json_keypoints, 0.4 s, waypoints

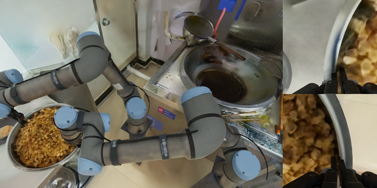R -347 434 172, -6 19 -98, 15 -97 -20, 4. L -410 771 182, 1 -16 -99, 22 -96 16, 6. Camera -443 -9 963, 54 33 -77, 53 -85 0
{"right": {"points": [-340.1, 410.6, 289.6, -348.6, 445.2, 174.4, -345.0, 421.9, 169.6]}, "left": {"points": [-411.4, 790.7, 300.9, -407.6, 759.0, 184.5, -413.4, 783.7, 180.5]}}

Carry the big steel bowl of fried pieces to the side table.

{"right": {"points": [-349.5, 452.0, 275.1, -356.6, 485.7, 159.7, -354.5, 466.2, 155.6]}, "left": {"points": [-403.8, 833.2, 285.1, -402.7, 803.6, 168.4, -406.3, 823.0, 165.1]}}
